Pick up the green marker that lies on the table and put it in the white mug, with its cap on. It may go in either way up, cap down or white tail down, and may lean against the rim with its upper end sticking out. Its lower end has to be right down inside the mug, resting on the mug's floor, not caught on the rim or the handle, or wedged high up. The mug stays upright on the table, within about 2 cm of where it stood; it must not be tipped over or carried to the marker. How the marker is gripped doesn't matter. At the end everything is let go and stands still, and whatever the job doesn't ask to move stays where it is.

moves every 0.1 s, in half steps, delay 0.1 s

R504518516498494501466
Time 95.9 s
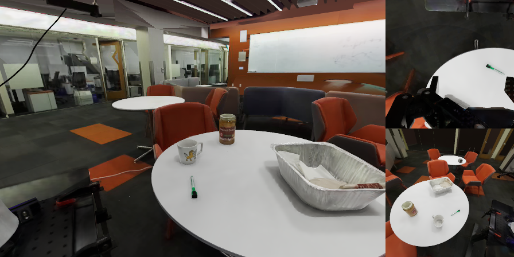C518 R475468324512599494448511584088e356423288

R509536531496488505467
R515556551492482506469
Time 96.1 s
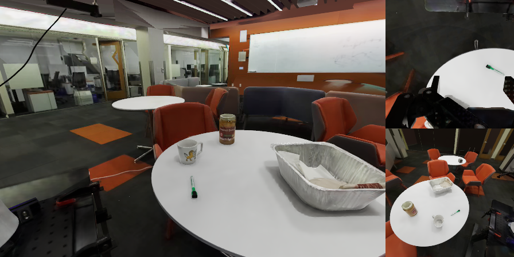C518 R475469325512599494447511584081e356423288

R522568565490478507479
R526574572490474507488
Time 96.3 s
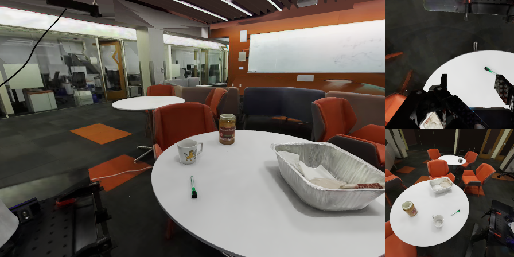C518 R475472327511599493445512583067e357423288

R521554554494480505500
R520554553494480505500
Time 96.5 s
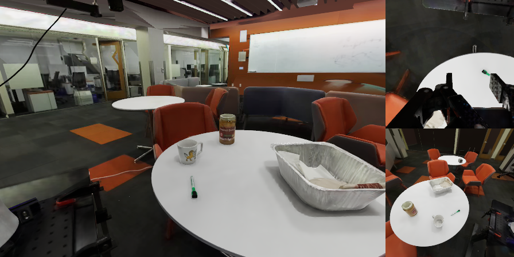C518 R477479333509599490440513579055e361420289

R519554555494478505500
R521562563492476506500
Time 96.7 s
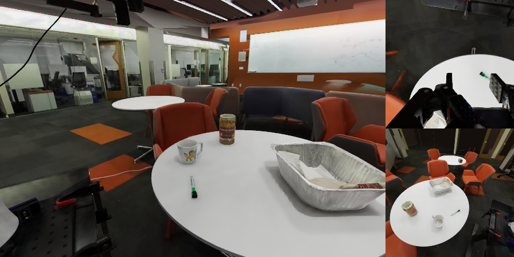C518 R478483336508599489437514576055e365418290

R517548552494480505500
R518552554494480505500
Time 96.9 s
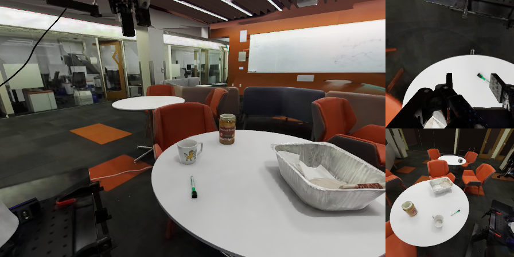C518 R479487340507599487433514573055e368416291

R520556557494478505500
R521566563492476506500
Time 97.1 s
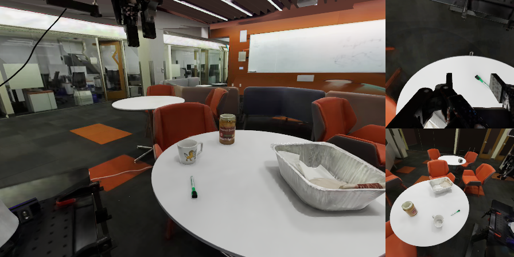C518 R480491343506599486430515570055e371414293

R516552550494480505500
R519554551494480505500
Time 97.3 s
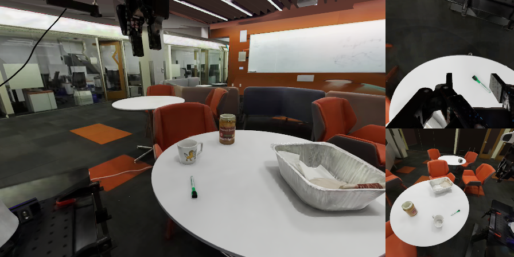C518 R480495347506599484426515566055e375412295

R523558554494478505500
R525564562492474506500
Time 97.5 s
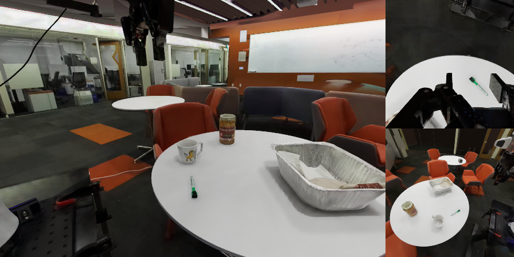C518 R481499350505598483424514563055e379410297

R520548548493480504500
R522552552491480505500
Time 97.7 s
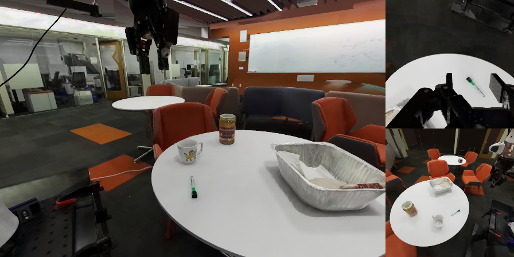C518 R482504354504598482420514559055e383409299

R527554553491478505500
R531560561489474505500
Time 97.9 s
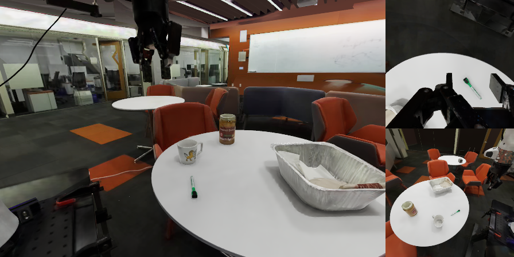C518 R482508357503598480418514556055e387407302

R529546548491480505500
R530550550491478505500
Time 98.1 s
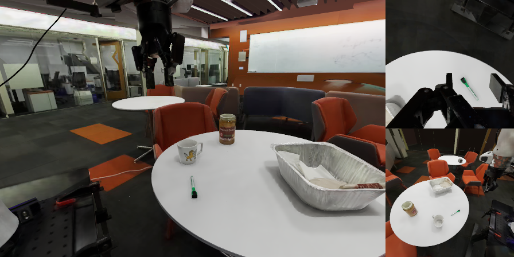C518 R483513361503598479415513551055e392406305

R532554553491476505500
R532564562489474505500
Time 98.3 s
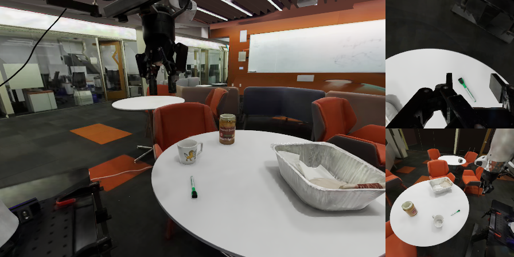C518 R484517364502597477413513548055e396406309

R527548549490480503500
R529554553491478505500
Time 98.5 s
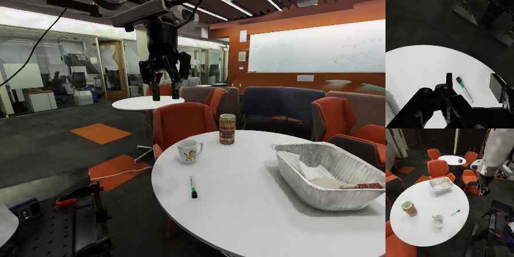C518 R485521367502597475411513543055e401406313

R531558556491478505500
R532566562489474505500
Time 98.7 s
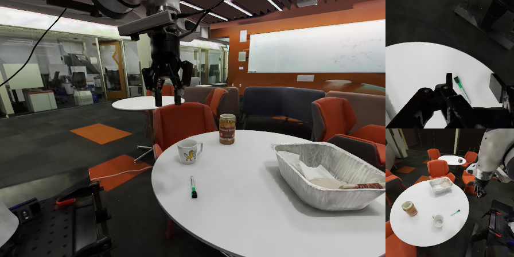C518 R486525371501596473409512539055e406406317

R528552551493480504500
R529556553491478505500
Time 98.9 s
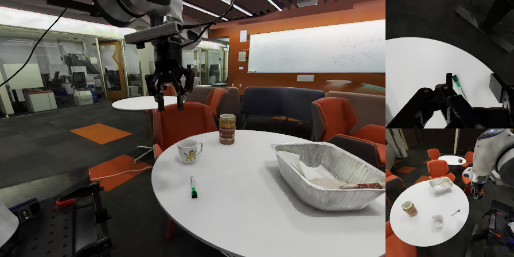C518 R487530374501596471407511534055e410407320

R530560554491478505500
R531568561491474505500
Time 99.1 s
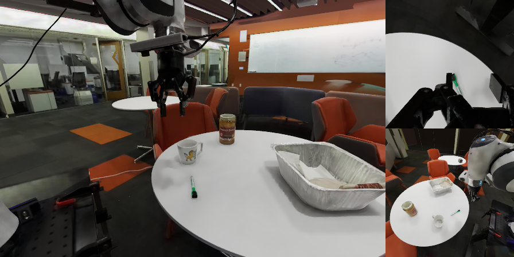C518 R488534377501595470405511531055e415408324

R527554549493480504500
R528560551493478504500
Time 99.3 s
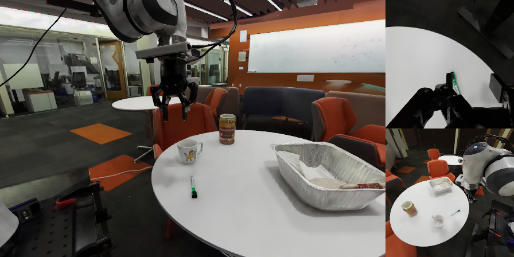C518 R489539380501595468404510526055e419409328

R530564554491476505500
R531572561491474505500
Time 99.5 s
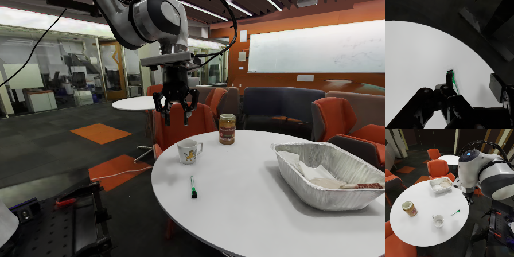C518 R489543383501594466403509522055e423411332

R526556552493480504500
R526562552493480504500
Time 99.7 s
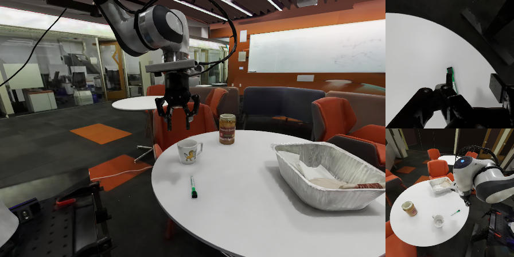C518 R490548386502593464402508516055e427414336

R529566553494478505500
R530574559492474506500
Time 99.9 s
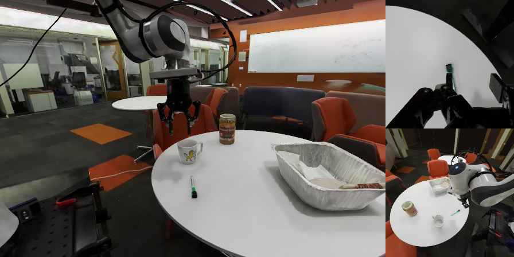C518 R491552389502593462401507513055e431417340

R526558547493480504500
R526564547493478504500
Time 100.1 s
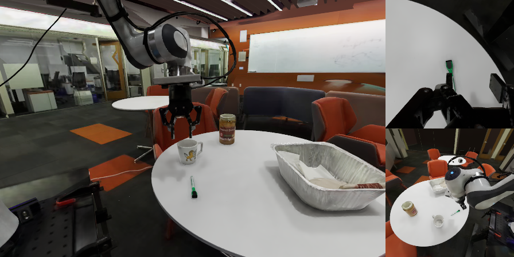C518 R492557392502592461400505508055e434420344

R527570549491476505500
R527578553492474506500
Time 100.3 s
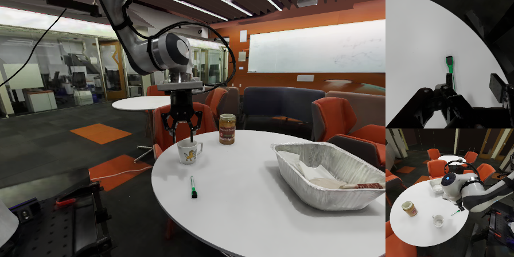C518 R493562394502591459400504504055e438424347

R523560545493480504500
R524566542493482504500
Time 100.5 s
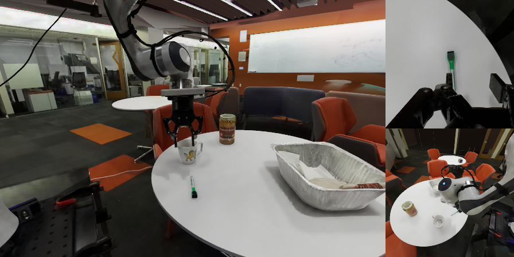C518 R494567397503591458400503498055e440427351

R525572541493482504500
R525574541493482504500
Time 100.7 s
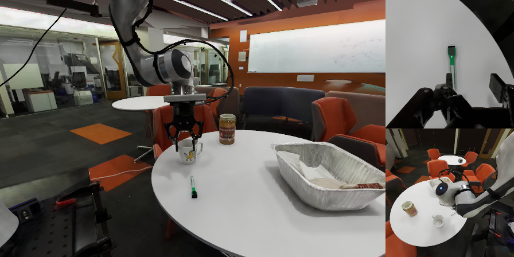C518 R494572400503590457400501495055e443432354

R523562536495486503500
R522558529496490500500
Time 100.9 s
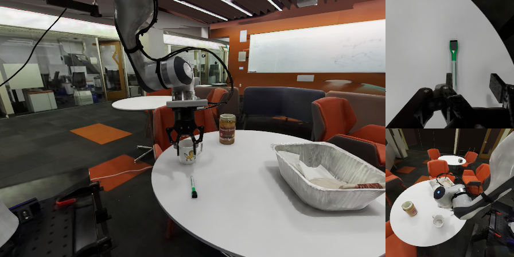C518 R495577402503590456400500492055e445436357

R521550523497492499500
R521544519499492498500
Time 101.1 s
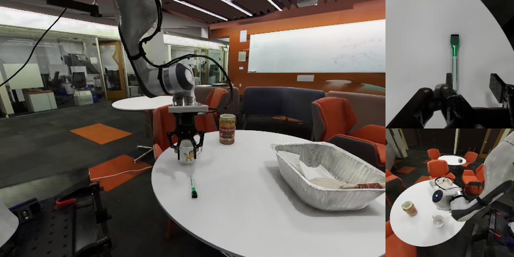C518 R495582403503589455400499491055e447440360

R520538517499494498500
R520532517500494496500
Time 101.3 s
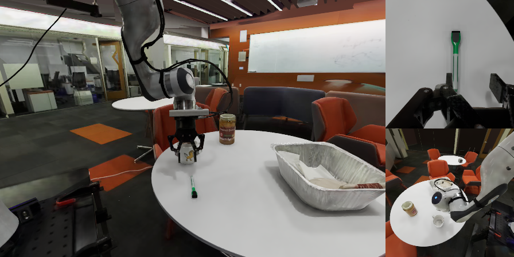C518 R495585404503589455401498490055e448442361

R519526515500494496500
R519522515500494496500
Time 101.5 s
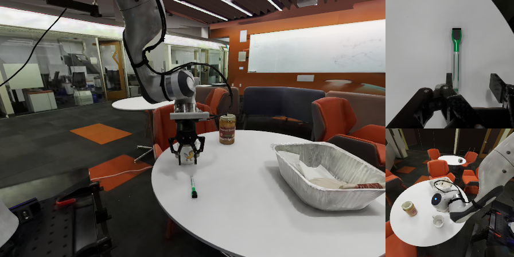C518 R495588404503589455401498490055e449444362

R518522513500496496500
R518520513
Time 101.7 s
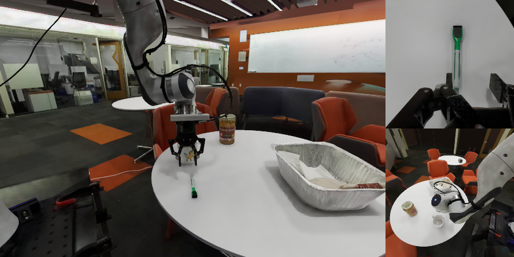C518 R495589405503589455401498489055e449445362

R518520513500496496500
R517516512500496496500
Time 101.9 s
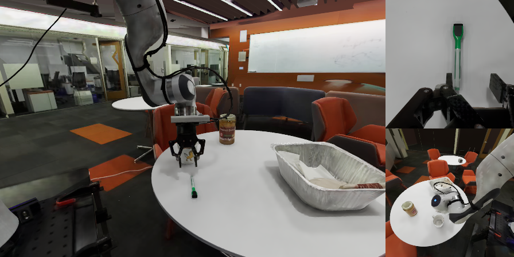C518 R496591405503589455401498489055e450446363

R517510512500496496500
R516506510500496496500
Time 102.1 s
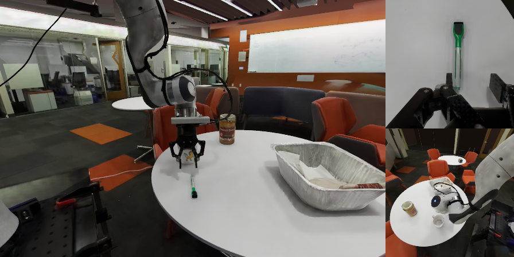C518 R496592405503589454401497489055e450447363

R516502510500496496500
R516500510500496496500
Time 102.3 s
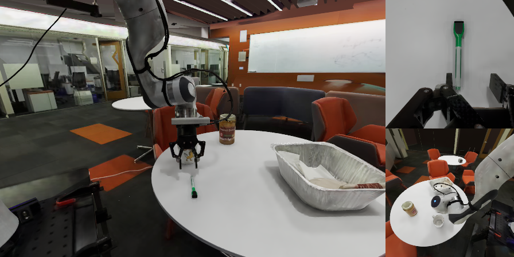C518 R496592405503589454401497489055e450448364

R515500508500496496500
R513500507
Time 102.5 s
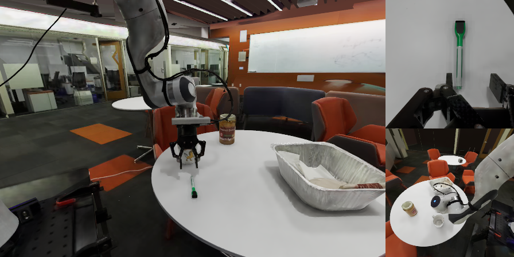C518 R496592406503589455401498489055e450448364

R507502505
R504502503
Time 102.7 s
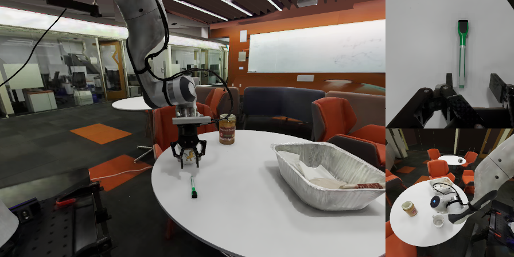C518 R497592406505589454401499488055e450448364

hold
hold
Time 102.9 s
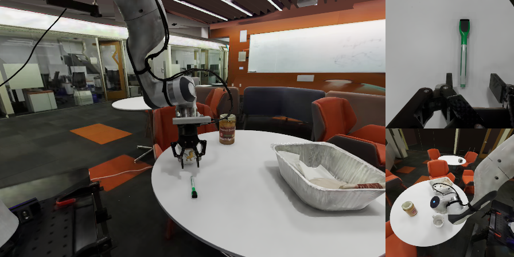C518 R498592407505589454401499488055e450448364

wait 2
R503518496500502500500
R505534493500506500500
R507538492
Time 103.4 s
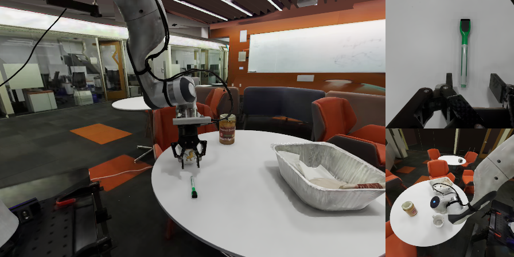C518 R498593406505589454401499488055e450449365

R505542493502506499500
R504538494502506499500
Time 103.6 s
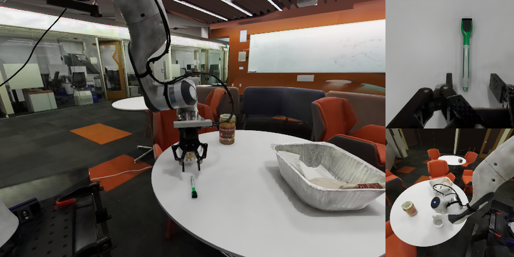C518 R498596405505589454401499488055e451451365

R502534495501506497500
R502528495499506498500
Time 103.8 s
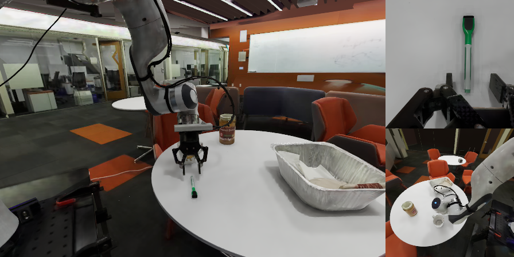C518 R499599405504589455401499489055e451453366

R503522496499506498500
R502520499
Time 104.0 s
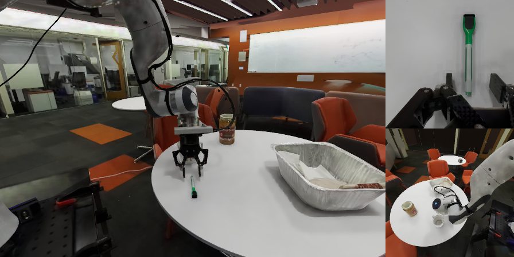C518 R499601404504589454401499489055e452454366

R502518499
R501520497
